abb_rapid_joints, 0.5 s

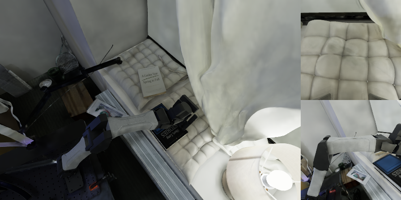R joints -8 137 115 -21 -13 -11, 609 -53 91, 74 13 -65, 16 -99 -1, 74. Camera 297 -271 891, 24 43 -87, 88 -48 0
MoveAbsJ [-7.9,136.5,115.4,-21.2,-13.4,-11.1], vmax, fine, tool0;
g_MoveTo 73.7;

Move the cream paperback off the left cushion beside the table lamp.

MoveAbsJ [-6.5,135.4,124.0,-27.3,-12.5,-9.3], vmax, fine, tool0;
